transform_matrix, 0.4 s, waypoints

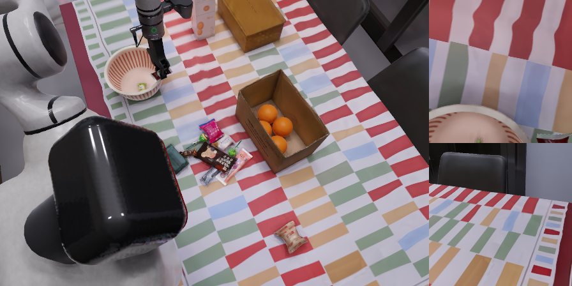R 335 -401 150, 74 35 -57, 41 -91 -2, 62. L 185 447 135, -7 -11 -99, 23 -97 9, 20. Camera 130 -93 829, 15 36 -92, 92 -38 0
right matrix: 0.530 0.412 0.741 0.335 0.218 -0.911 0.351 -0.401 0.819 -0.025 -0.573 0.150; gripper: 0.062
left matrix: 0.972 0.225 -0.072 0.185 0.217 -0.970 -0.106 0.447 -0.093 0.087 -0.992 0.135; gripper: 0.020

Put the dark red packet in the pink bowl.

left matrix: 0.967 0.253 -0.035 0.170 0.251 -0.966 -0.054 0.495 -0.047 0.043 -0.998 0.121; gripper: 0.018
